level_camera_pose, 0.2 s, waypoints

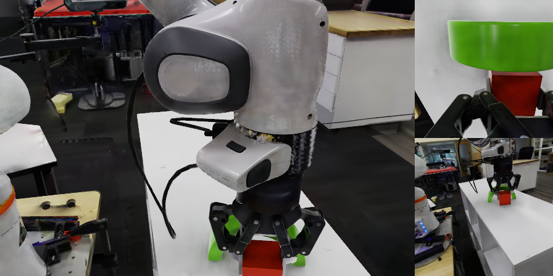R 73 366 337, 0 100 0, 100 0 -9, 51. Camera 401, 0 45 89, 100 0 0
R518592334500600500600500491051

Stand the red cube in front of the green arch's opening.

R517593334500600500600500492012
